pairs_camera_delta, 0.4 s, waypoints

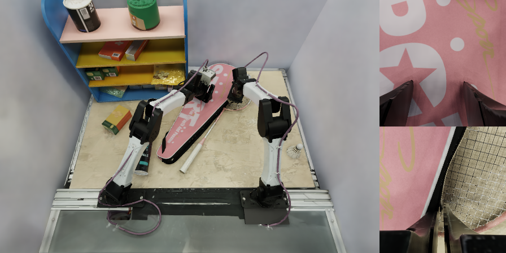R 227 -140 1137, 2 0 100, 93 37 -2, 5. L 90 -178 1130, 58 -25 78, 75 54 -38, 60. Camera 954, 0 -49 -87

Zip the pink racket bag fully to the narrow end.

R: position x=-39 y=+46 z=-27 rotation rx=-1.7 ry=-0.9 rz=+0.5 grip=-5 | L: position x=-6 y=+7 z=+11 rotation rx=-1.4 ry=-0.8 rz=+0.8 grip=+1
